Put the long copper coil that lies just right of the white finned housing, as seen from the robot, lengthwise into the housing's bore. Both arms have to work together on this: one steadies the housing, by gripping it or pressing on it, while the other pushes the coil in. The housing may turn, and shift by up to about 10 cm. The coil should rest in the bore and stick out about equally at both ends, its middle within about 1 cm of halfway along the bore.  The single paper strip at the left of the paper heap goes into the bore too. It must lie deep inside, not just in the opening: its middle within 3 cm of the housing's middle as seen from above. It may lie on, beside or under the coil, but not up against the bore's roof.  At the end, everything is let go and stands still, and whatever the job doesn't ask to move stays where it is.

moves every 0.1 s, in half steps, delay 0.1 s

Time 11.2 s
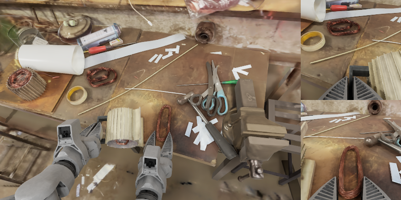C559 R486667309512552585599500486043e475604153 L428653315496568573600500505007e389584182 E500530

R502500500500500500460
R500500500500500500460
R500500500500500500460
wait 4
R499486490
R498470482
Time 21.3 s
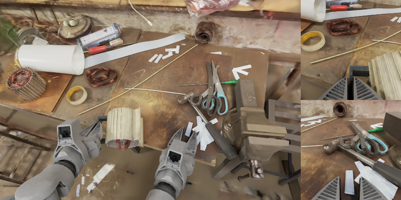C559 R510666310532551580593499464033e480600158 L429653315496568573600500505007e389584182 E500530

R498506502
R496506500
R496506500
R496506500
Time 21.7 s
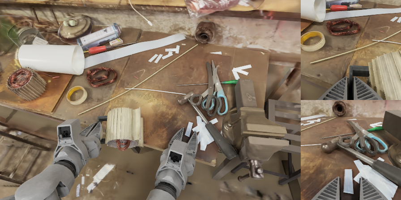C559 R511667310532551580593499463033e480600159 L429653315496568573600500505007e389584182 E500530

R496506500
R496504502
R494506503
R494506503
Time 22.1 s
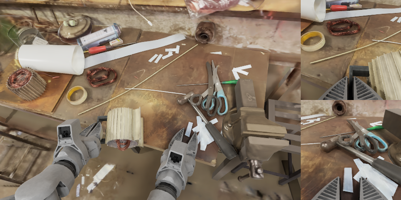C559 R511668310532551580593499463033e480600159 L429653315496568573600500505007e389584182 E500530

R500500500
R500500500
hold
R498506498
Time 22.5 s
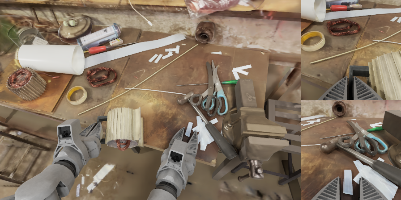C559 R511667310532551580593499463033e480599159 L429653315496568573600500505007e389584182 E500530

R498506498
R498508500
R498506498500500500467
R498502500500502500467
R498502500500500500486
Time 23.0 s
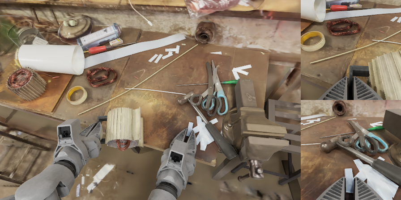C559 R511668310532551580593499463014e480599160 L429653315496568573600500505007e389584182 E500530

R498502500500500500486
R498502498500500500486
hold
hold
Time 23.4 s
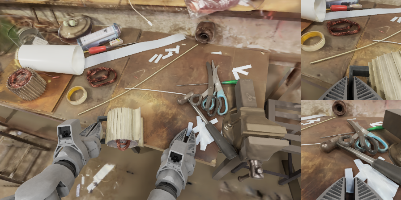C559 R511668310532551580593499463014e480600159 L429653315496568573600500505007e389584182 E500530

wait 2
R497486494
R493470487
R479454470500496500490
R464450453500494500490
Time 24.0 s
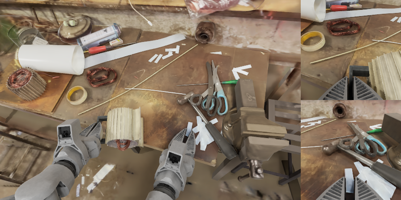C559 R509663308532551580593499464014e480603155 L429653315496568573600500505007e389584182 E500530

R442464435500488500490
R423478425498484502490
R416488419498484502490
R412488422498482502490
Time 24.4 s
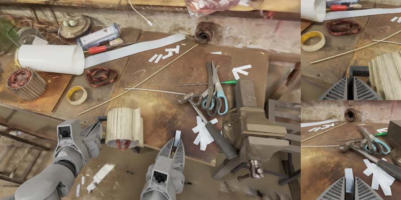C559 R497655296525550583596499472014e479613142 L429653315496568573600500505007e389584182 E500530

R405492432498482502490
R398492443498480500490
R390494458498478500490
R389496470500474502490
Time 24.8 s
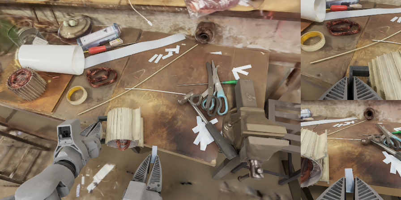C559 R474652282512551585599499487014e477619130 L429653315496568573600500505007e389584182 E500530

R400498483500476502490
R413502490498482500490
R431500496500486502490
R448496501500488502490
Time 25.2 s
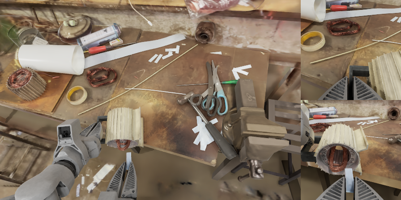C559 R458652280501552586600499500014e476619127 L429653315496568573600500505007e389584182 E500530

R474496502
R490496501
R496498500
R494498501
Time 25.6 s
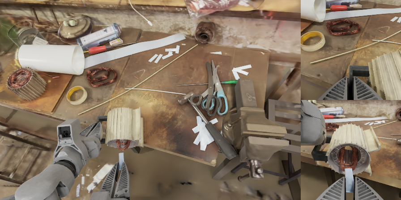C559 R453652279497552585600500503014e476619128 L429653315496568573600500505007e389584182 E500530

R494498503
R494498503
R496498502
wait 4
R499500516500504500490
R497500532
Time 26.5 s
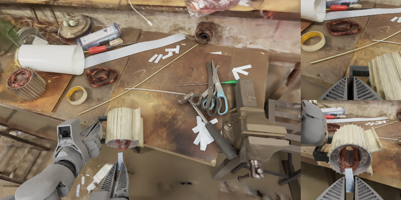C559 R453653280497552585600500503014e475618130 L429653315496568573600500505007e389584182 E500530

R496496549502506500490
R499494558502508500490
R501494558
R505492556
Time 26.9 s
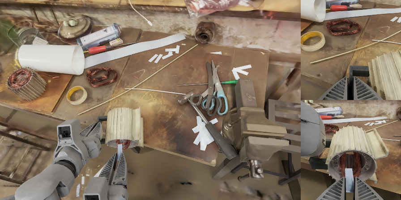C559 R451653289500552585600500500014e473615136 L429653315496568573600500505007e389584182 E500530

R505492556
R505492556
R504494546
R505498536
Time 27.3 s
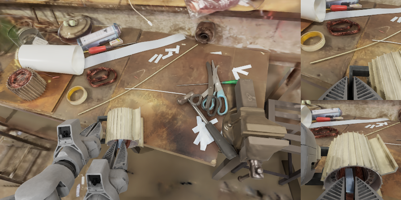C559 R451654299500552585600500500014e471609144 L429653315496568573600500505007e389584182 E500530

R505502528e511486527
R506502526e512488523
R512498517502502498514
R507496507500500498507
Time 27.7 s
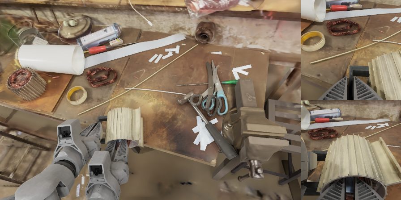C559 R451654304500552585600500499015e472606149 L429653315496568573600500505007e389584182 E500530

R502498502500500500505
hold
hold
hold
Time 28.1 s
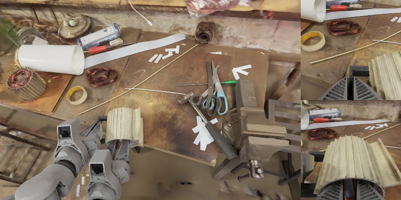C559 R452654304501552585600500499020e473606149 L428653315496568573600500505007e389584182 E500530

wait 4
R499496494
R499492486
R500492476
R503494470
R504500459 L500500500500502500520
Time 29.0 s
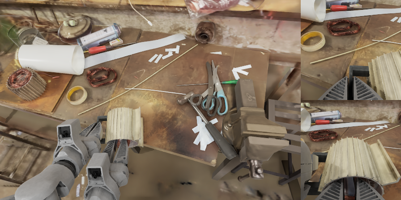C559 R451652301500551586600500500020e473609147 L428653315496568573600500505007e389584182 E500530

R508506451 L500500500500502500520
R507510449 L500502500500500500516
R505512449 L500506496
R504514453498500498518 L501492490
